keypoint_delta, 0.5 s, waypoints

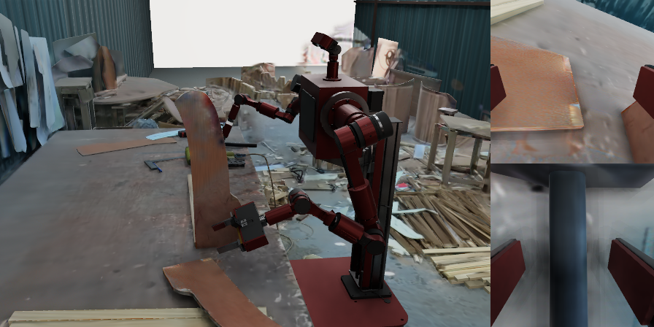R -142 813 2591, -37 93 3, 8 0 100, 61. L -84 725 1284, -93 36 -10, -21 -30 93, 92. Camera 836, 0 34 94, 100 0 0

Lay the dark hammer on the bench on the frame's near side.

R500501500505500562495500440 L500498499501501496499499504
